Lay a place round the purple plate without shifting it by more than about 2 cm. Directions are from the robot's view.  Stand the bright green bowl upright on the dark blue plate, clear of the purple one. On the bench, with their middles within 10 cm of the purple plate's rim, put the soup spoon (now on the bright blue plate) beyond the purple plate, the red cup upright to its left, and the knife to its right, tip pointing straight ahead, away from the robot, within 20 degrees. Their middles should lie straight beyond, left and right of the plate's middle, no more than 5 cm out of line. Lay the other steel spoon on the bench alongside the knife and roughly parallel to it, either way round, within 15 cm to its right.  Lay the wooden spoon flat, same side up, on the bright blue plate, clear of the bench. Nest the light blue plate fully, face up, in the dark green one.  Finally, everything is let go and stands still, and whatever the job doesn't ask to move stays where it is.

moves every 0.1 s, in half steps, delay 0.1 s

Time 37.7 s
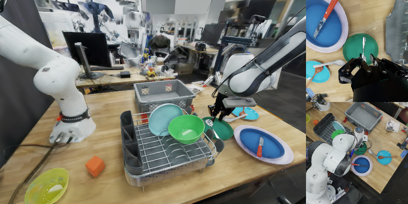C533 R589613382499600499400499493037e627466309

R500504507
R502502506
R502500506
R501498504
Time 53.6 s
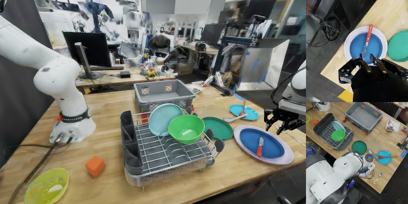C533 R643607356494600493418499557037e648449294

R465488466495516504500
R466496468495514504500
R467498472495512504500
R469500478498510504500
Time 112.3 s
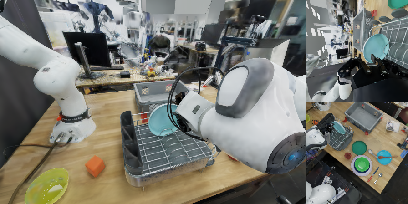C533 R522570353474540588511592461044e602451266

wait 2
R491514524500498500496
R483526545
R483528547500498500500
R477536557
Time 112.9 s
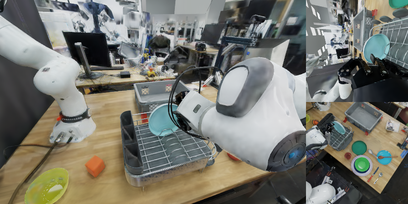C533 R522570355473540588512592462040e602452266

R472540556500498500500
R466542552
R467538547
R471536541
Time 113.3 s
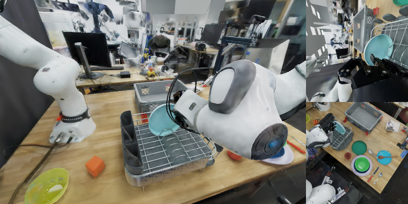C533 R520573361472540588512592462040e599455269

R473530537
R476528535
R476526535
R478526534
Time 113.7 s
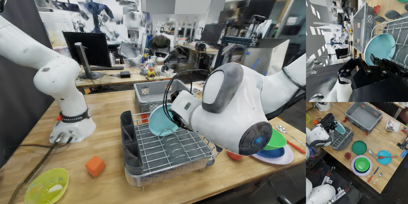C533 R519575364472540588512592462040e596457271

R478526534
R480526530
R482524523
R483522517
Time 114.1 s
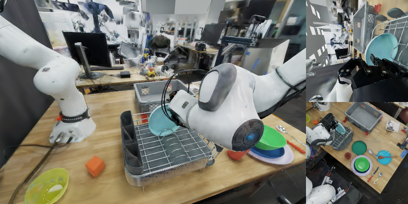C533 R518576367472540588512592462040e595459272

R483520515
R485518513
R485518513
R488516514
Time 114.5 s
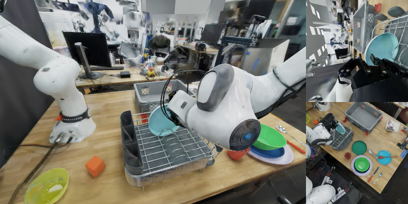C533 R517577368472540587512592462040e594460272

R492512509
R494508505
hold
hold
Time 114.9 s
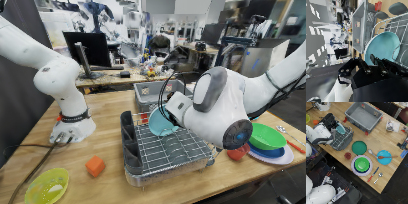C533 R516579369472540587512592462040e592462273

R500496497
R502496496
R502496496
R502496496
R502496496
R503496498
R503496498
R504496499
R504496499
R503496498
R503496498
R505498496
R505500496
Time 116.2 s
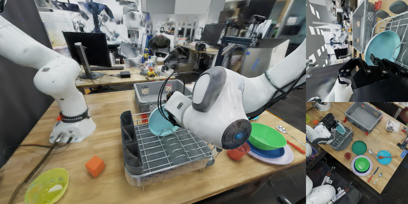C533 R515579369472540587512592462040e592462273

R506500498
R504500499
hold
hold
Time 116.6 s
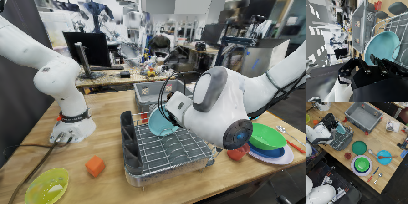C533 R516579369472540587512592462040e592462273

hold
R500500500502498499460
R500500500502498499460
R500500500502498499462
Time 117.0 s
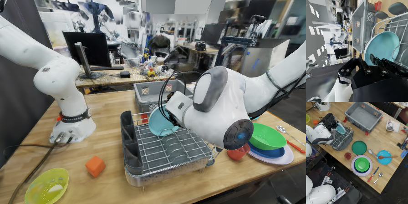C533 R516579369472540587512592462033e593461273

R500498500500500500471
R498498501500500500480
R500500500500500500489
R500508497
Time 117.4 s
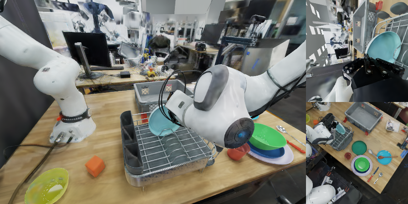C533 R516578369472540587512592462003e593461273

R500508497
R500508497
R500508497
R500508497
R500508497
R502508499
R498488501
R498468504
R498440507
R497414510
R497384512
R500364517
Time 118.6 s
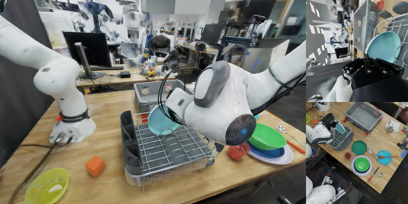C533 R515574369471540587513592462003e595459273

R505356516
R507356517
R510392510
R510430507
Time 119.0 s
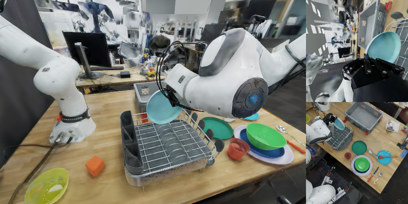C533 R513559371471539587513592463003e601453271

R511462504
R511480504
R508482507
R506478508
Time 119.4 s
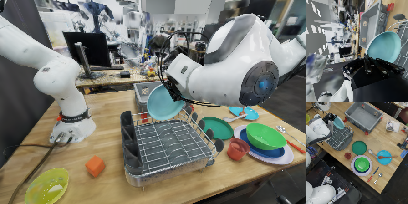C533 R514553371471540587513592463003e605450270

R503478508
R501480504
R500486503
R498494501
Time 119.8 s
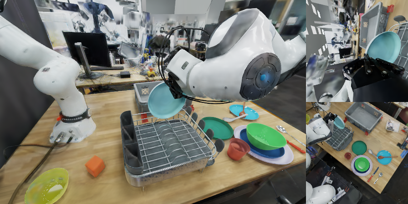C533 R515550372472540587512592462003e606450270

hold
R499504498
R499506498
R499506498
R500506500
R498504501
R500504503
hold
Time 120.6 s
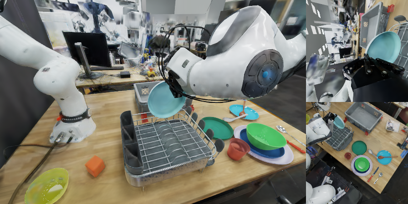C533 R515550372472540587513592462003e607449270

hold
hold
hold
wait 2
R497498502
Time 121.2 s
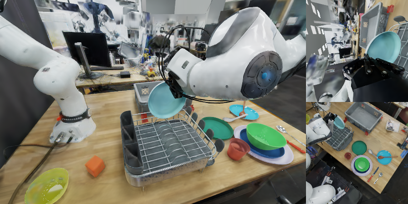C533 R515550372472540587513592462003e607449270

R497498502
R519500506491512504497
R543502511482524509497
R562502514474532512497
R573500511470534513497
R580498508468534514497
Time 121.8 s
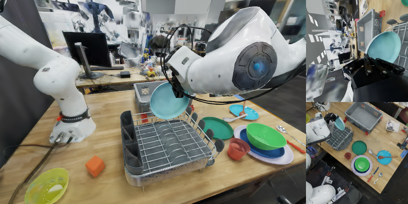C533 R520552374481546587503588453003e607449270

R586496506465534513497
R591498502465534513497
R592500499465534513497
R593504498466532515497
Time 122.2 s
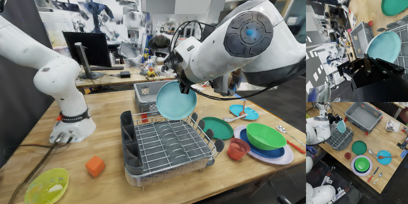C533 R529553377493557582487581442003e610448271

R592506497465532516497
R592508497465532516497
R592510497465532516497
R590510498466532518497
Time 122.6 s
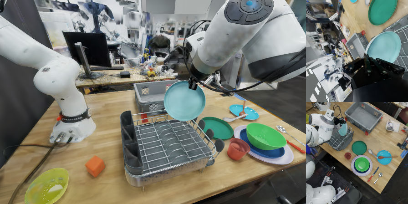C533 R543555379504572570466567434003e616446272

R589512496466532518497
R589516496466530518497
R591518495466530518497
R591522495465530521497
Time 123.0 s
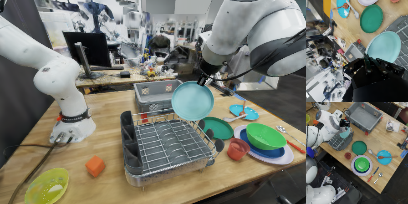C533 R556557382510583555447551432003e620445274

R591524495465530521497
R591526495467530522497
R589528496467530522497
R562520489476518515497
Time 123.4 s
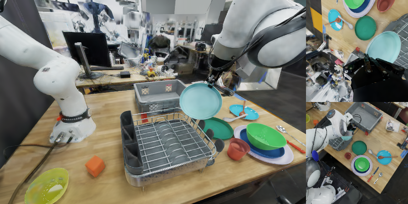C533 R568561384510591540432536436003e622444276

R560524490478518514497
R560532488475518516497
R552530486478516514497
R562538494476516515497
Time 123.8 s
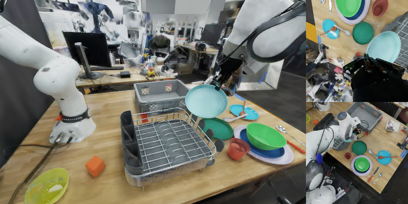C533 R579566385504596527420519443003e625444278

R566546496476518515497
R561546495476516515497
R565552497477516517497
R566556498476516518497
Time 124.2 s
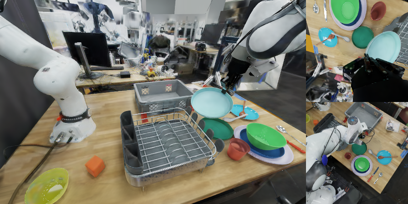C533 R588571386499598518414509450003e626445281

R562554499477514519497
R564556502477516519497
R562556506475516521497
R556554508475516521497
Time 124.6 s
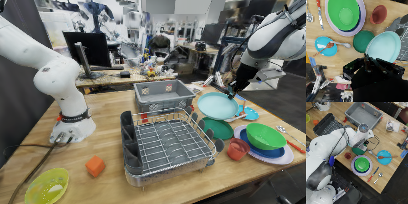C533 R601580387490599508408494460003e628448288

R551562512477514519497
R545570514479512518497
R541578512480512520497
R522558509483508515497
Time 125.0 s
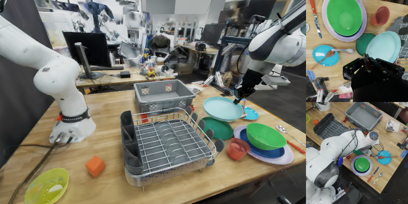C533 R610587388483599500406484469003e630451294

R510564507488504511497
R496572505492500509497
R490580503494498509497
R491568504496498508497
